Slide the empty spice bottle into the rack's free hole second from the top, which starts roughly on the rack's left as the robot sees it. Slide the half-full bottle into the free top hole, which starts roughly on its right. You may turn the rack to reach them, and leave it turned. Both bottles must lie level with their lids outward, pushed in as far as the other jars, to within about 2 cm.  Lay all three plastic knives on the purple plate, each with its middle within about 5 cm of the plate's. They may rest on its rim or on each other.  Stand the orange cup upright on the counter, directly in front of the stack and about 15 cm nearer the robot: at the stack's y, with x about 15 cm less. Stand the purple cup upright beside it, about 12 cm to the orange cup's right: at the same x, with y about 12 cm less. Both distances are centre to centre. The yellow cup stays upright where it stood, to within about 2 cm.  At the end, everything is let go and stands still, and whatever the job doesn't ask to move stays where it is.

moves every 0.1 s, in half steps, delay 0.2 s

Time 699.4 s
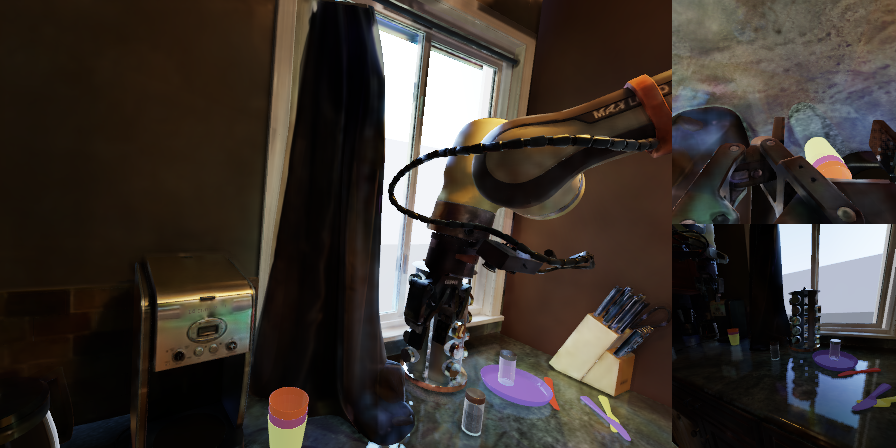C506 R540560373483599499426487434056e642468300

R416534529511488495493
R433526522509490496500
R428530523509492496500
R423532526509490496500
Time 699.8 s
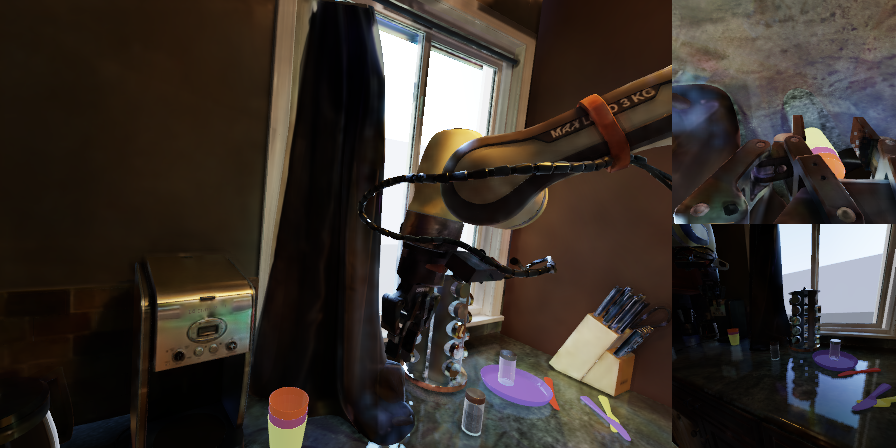C506 R530565376485599502430491429040e634467308

R416534529511490495500
R433526522508492497500
R428530523508492497500
R423532526509492496500
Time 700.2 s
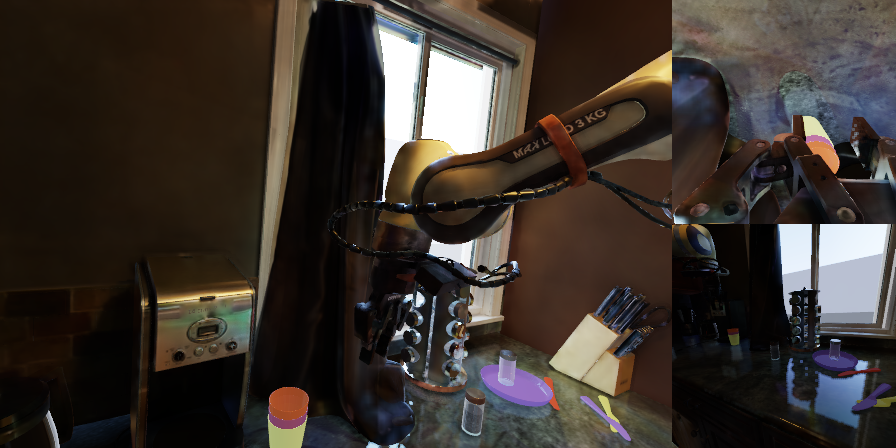C506 R520569379486599506434496425040e626468315

R413534529512490496500
R430528522508492497500
R425532522508492497500
R423532526508492497500
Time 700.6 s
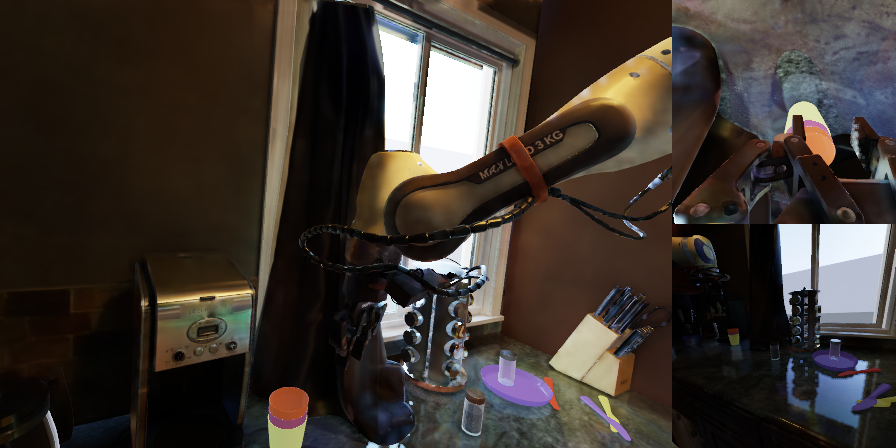C506 R510573382488599510438500421040e618470323

R411534530511490498500
R429528520509492499500
R425532522509492499500
R422534525511492498500
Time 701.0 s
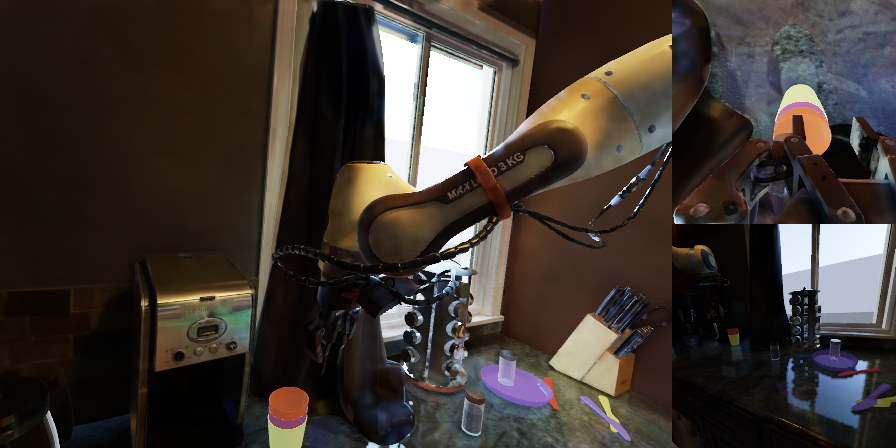C506 R500578386489598514443505418040e611473330

R418534525511490498500
R430528522508492497500
R445536519506496498500
R461538517
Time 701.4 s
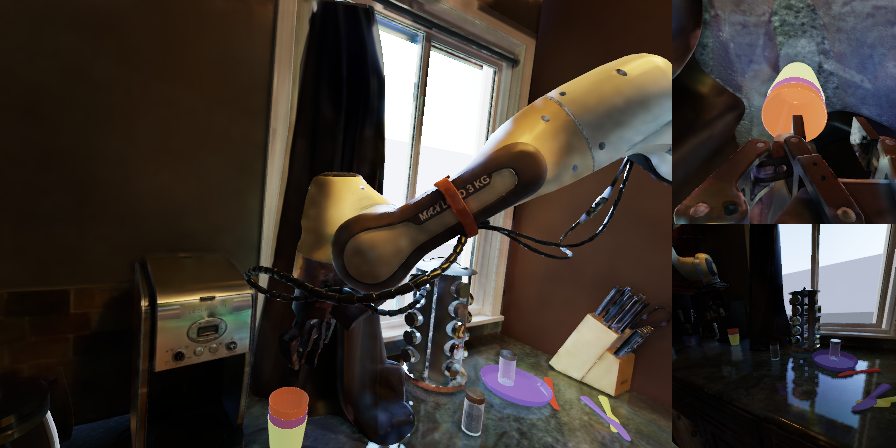C506 R490582388489598517448509415040e603478336

R471538515504498499500
R477534513
R482528512
R484522511504500499500
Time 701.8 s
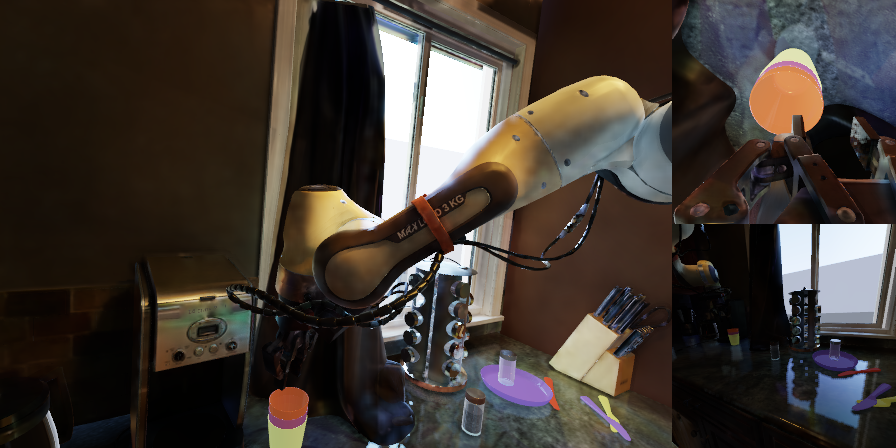C506 R485588389489598518450510414040e598482339

R485518510
R485518510
R487518509
R488518508504500499500
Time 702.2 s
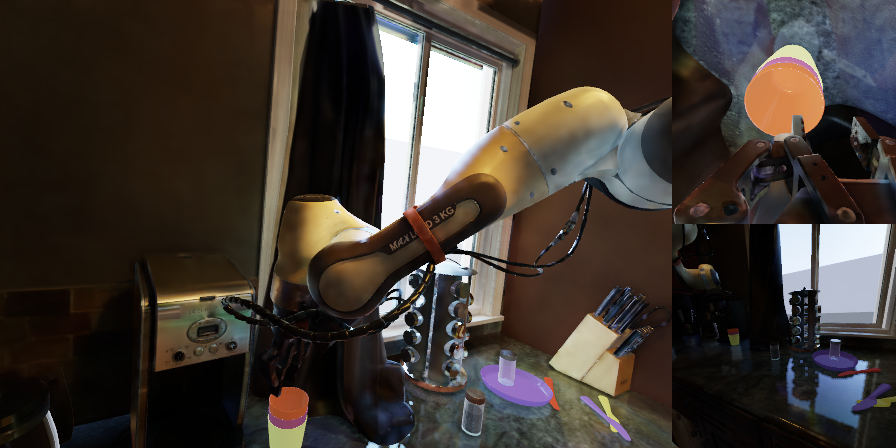C506 R484591390489598518450511414040e596484341

R491512508
R493508507
R495504506
R497502507
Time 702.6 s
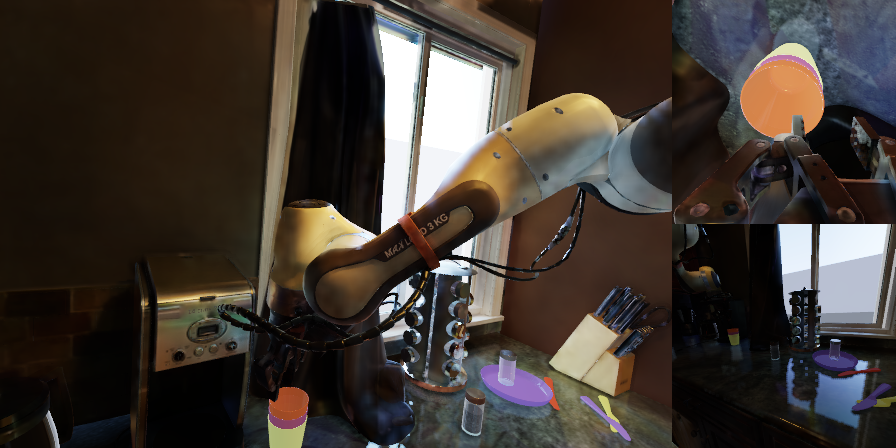C506 R483593390490598518451511414040e594485341

R497502507
R497502507
R498502504
hold
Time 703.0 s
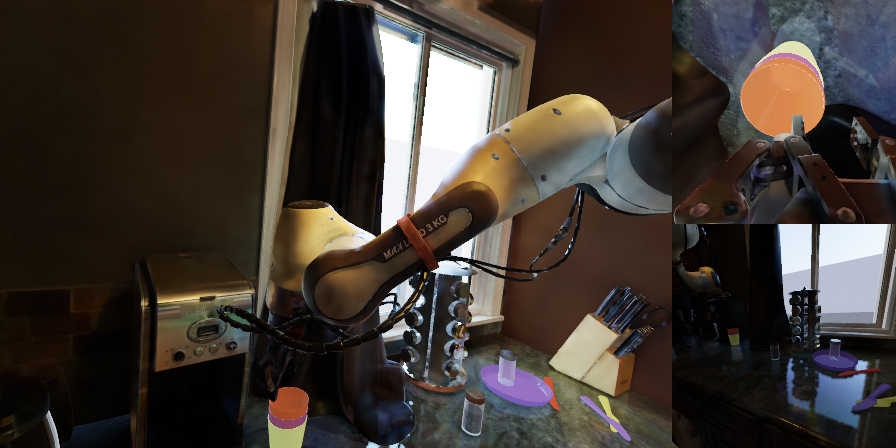C506 R483593391490598519451512414040e594485342

hold
hold
hold
hold
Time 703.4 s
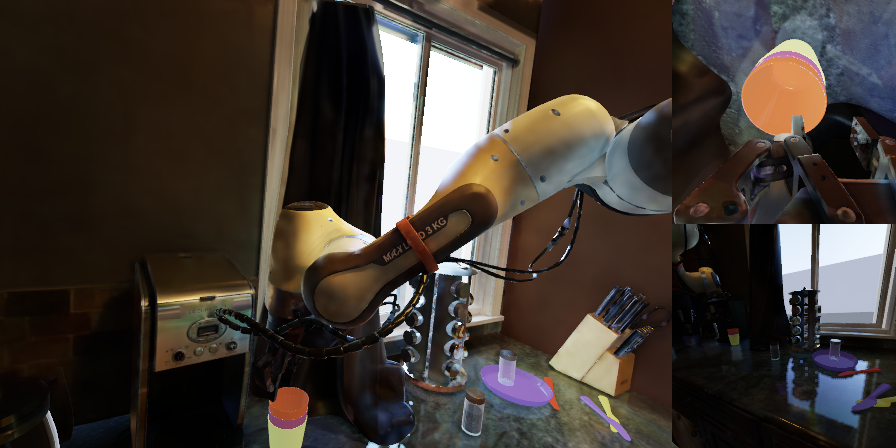C506 R482593391490597520450512414040e593486342

R500518500
R502534499
R501544497
R504546495
R504534495
R505526497
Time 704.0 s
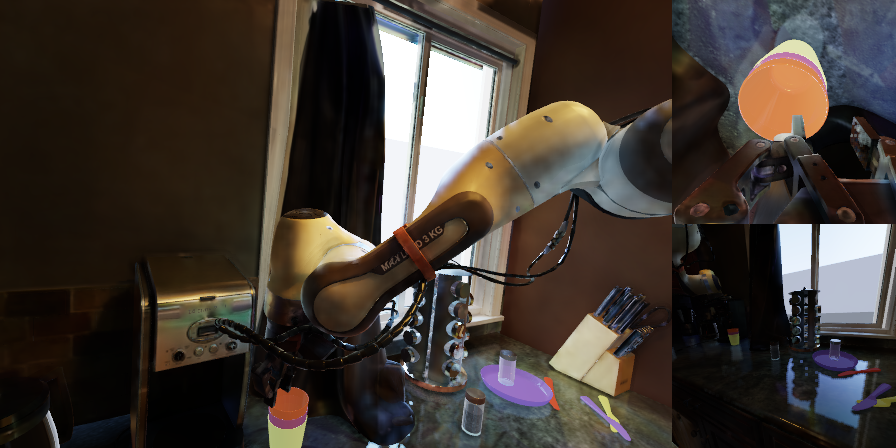C506 R482599391490597520450512414040e592487343

R506518498
R506516498
R506518498
R504520499
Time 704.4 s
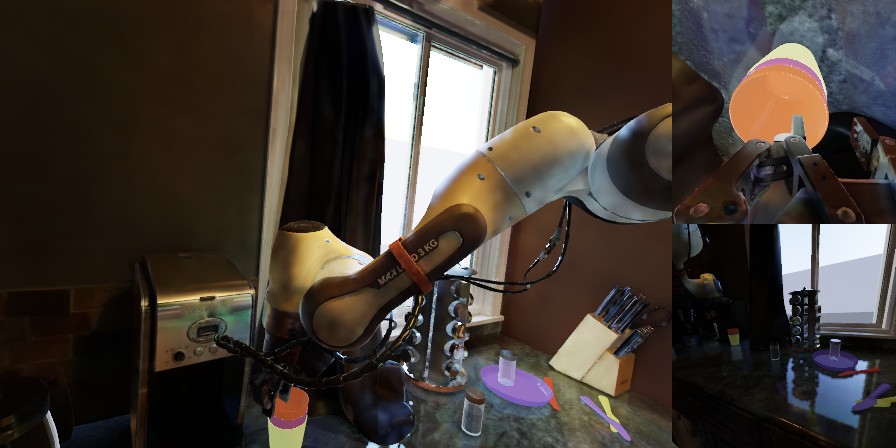C506 R482602391490597520450512414040e591489344

R504522499
R506516498
R506508498
R506502498
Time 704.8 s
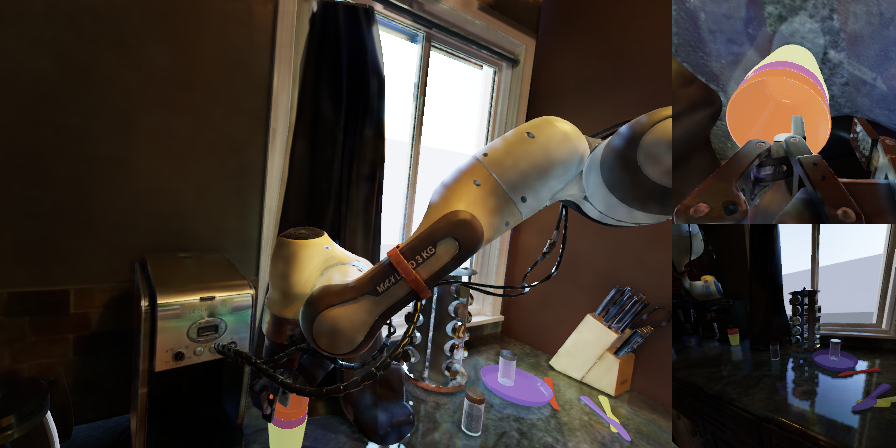C506 R482605392490597520450512414040e590489344

R505500497
R505500497
R505500497
R506500498
R506500498
R506500498
R506498498
R504498499
R504496499
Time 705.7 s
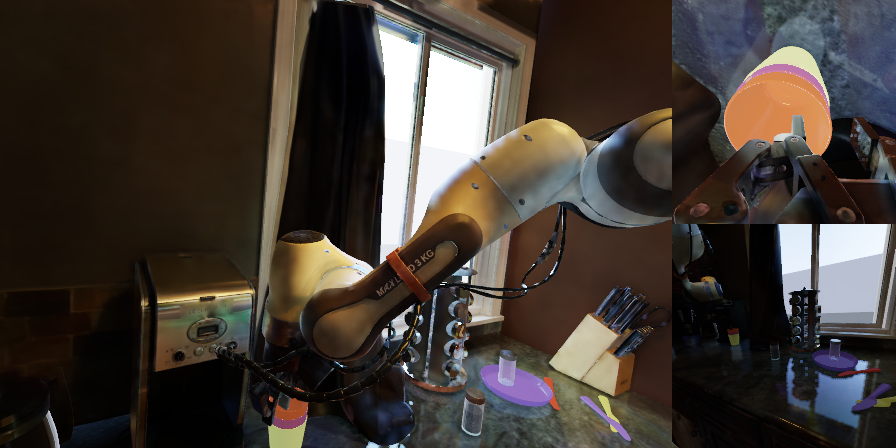C506 R482605392490597520450512414040e590490344

R504496499
R503496498
R503496498
R502496499
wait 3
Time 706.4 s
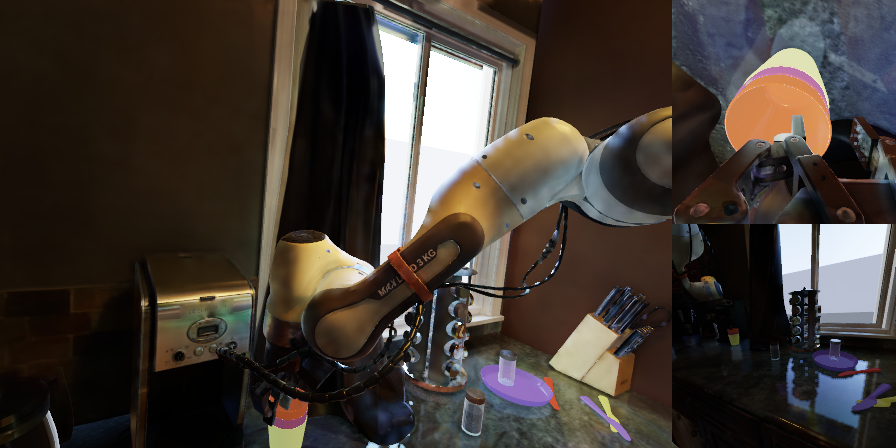C506 R482605391490597520450512414040e590489344

R500502500500500500460
R500502500500500500460
R500500500500500500464
R498500501500500500473
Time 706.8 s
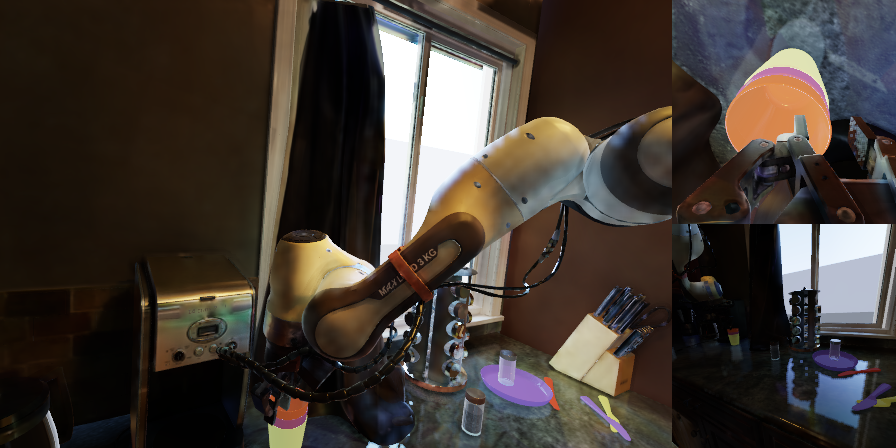C506 R482605391490597520450512414027e590489344

R498500501500500500483
R498500501500500500492
hold
hold
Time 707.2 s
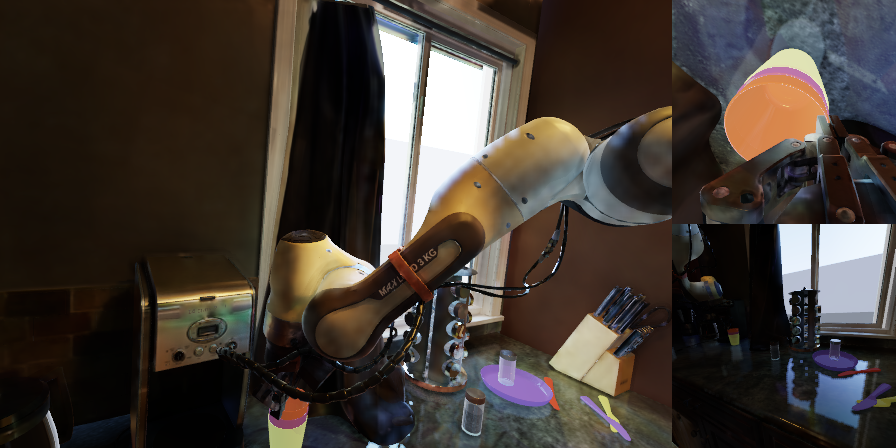C506 R482605391490597520450512414003e590489344

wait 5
R508458494
R519416489
R521376485
R526354477
R538390449
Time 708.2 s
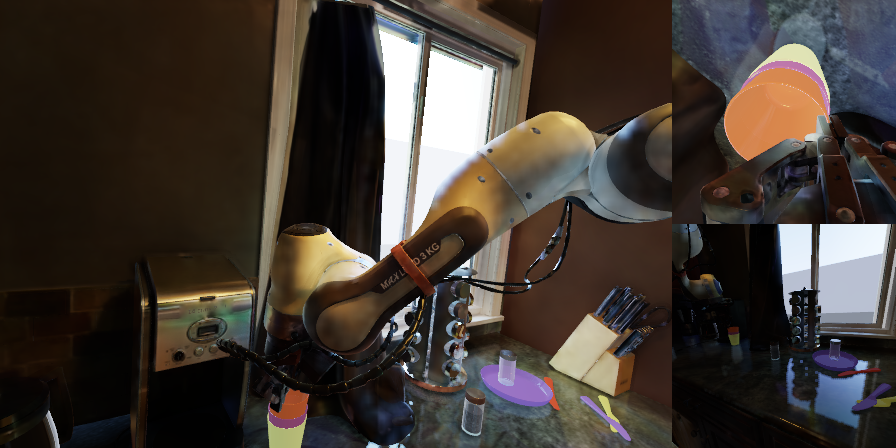C506 R482597392489597522449513415003e593486342

R548434425495496496497
R551478416495496496497
R557512410494496495497
R557526407493498497497
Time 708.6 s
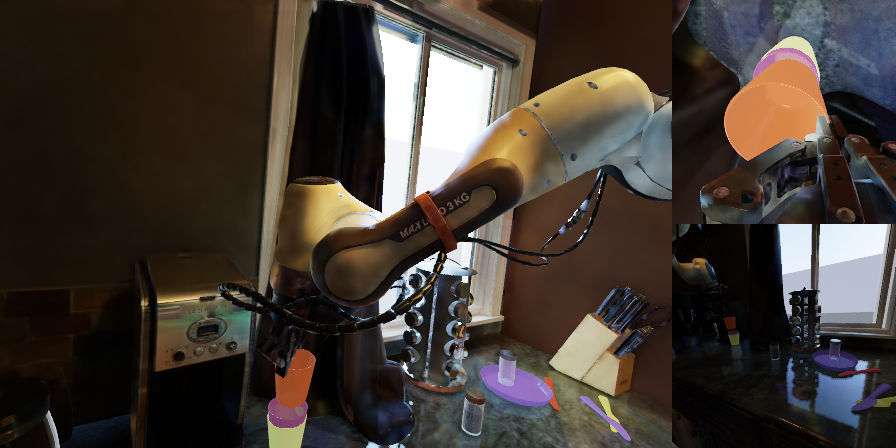C506 R486582386488597523449514415003e600480335

R552530406
R549536408
R548542411
R545546418
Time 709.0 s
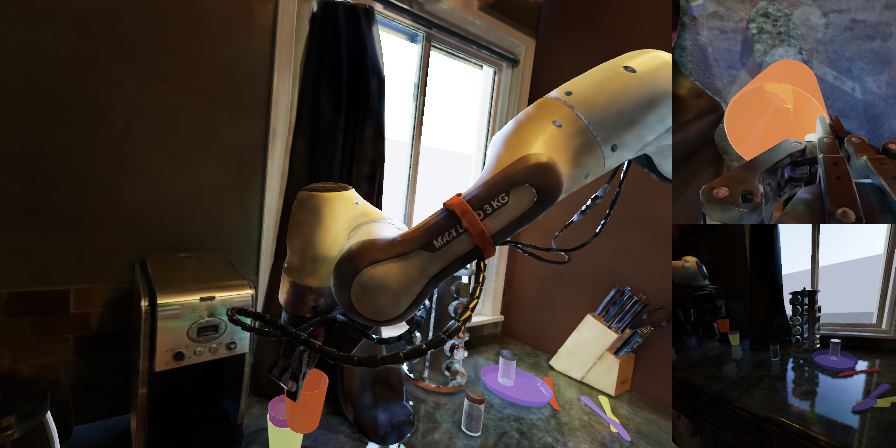C506 R492587373490597521451514414003e604476331

R539558429
R532568444
R524570457
R516552470
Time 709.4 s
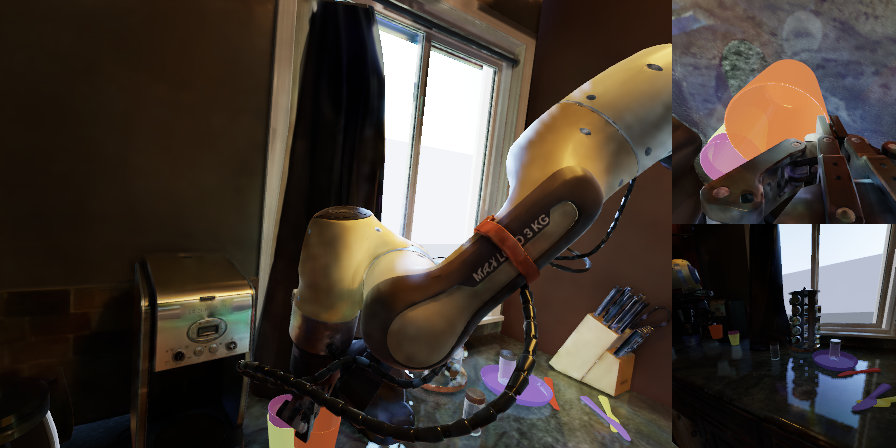C506 R498596363490597520450513414003e605475328

R505550482
R496546491
R492544496
R492542496
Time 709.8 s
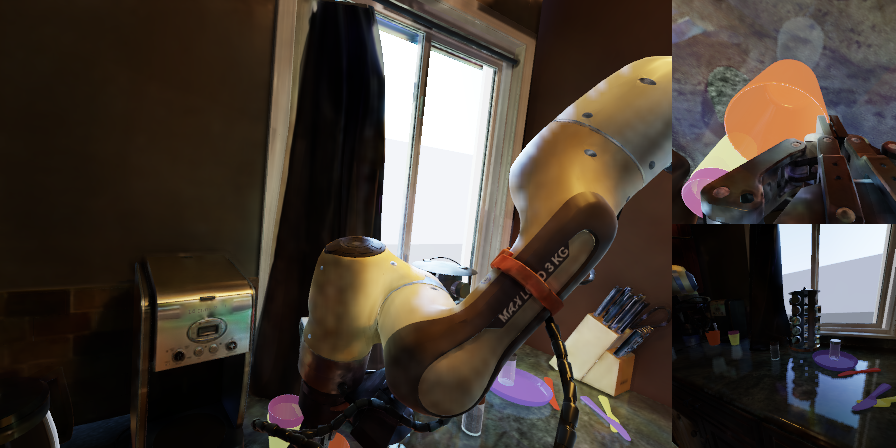C506 R501604359490597521450513414003e604475328

R491538497
R491532497
R489526495
R489524495
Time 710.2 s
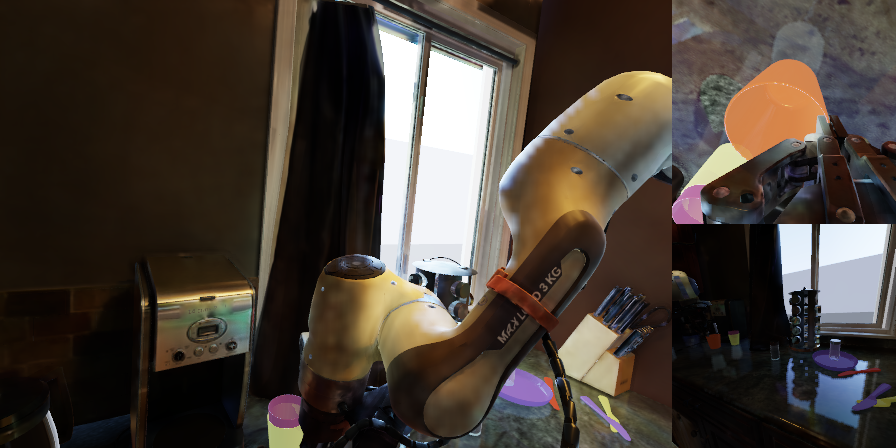C506 R501610359490597520450513414003e601477330

R489524495
R491522497
R491518497
R492512498
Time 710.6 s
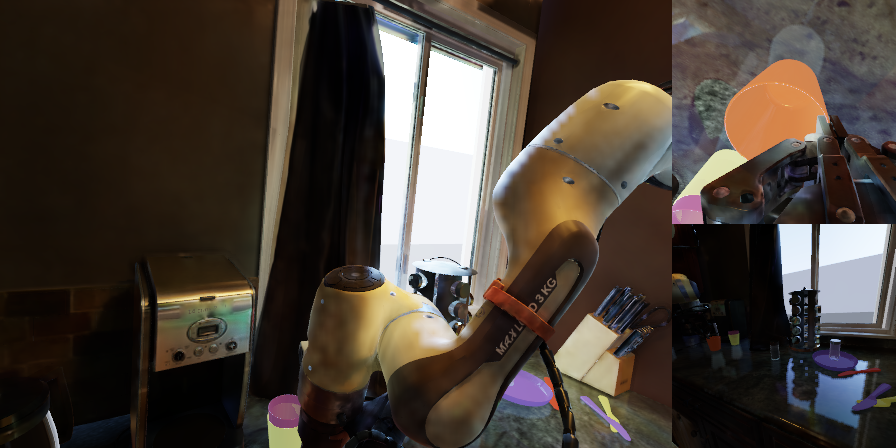C506 R501612359490597520450513414003e600478331

R492506498
R492504498
R491504497
R491504497
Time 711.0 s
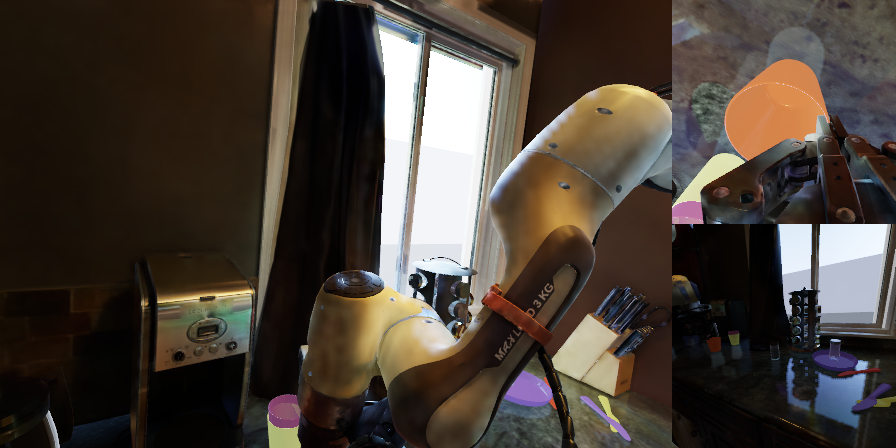C506 R501613359490597520450513414003e599478331

R492504498
R493504500
R494502502
R494500502
R494498502
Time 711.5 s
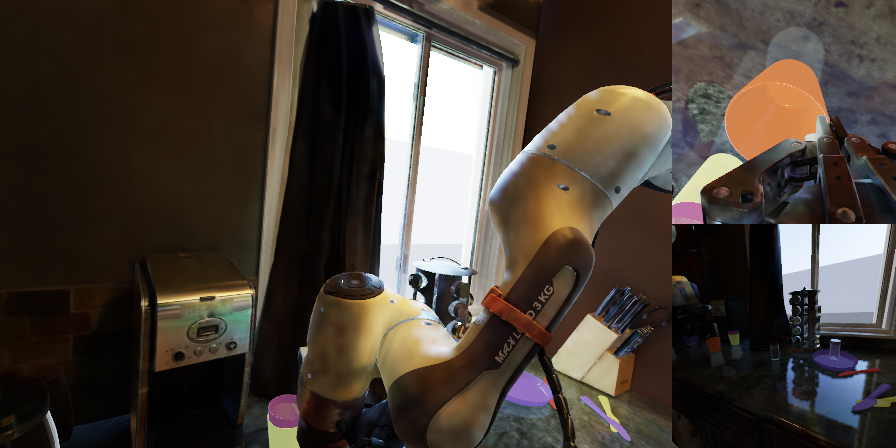C506 R501614358489597520450512414003e599479332

R496498501
hold
hold
hold
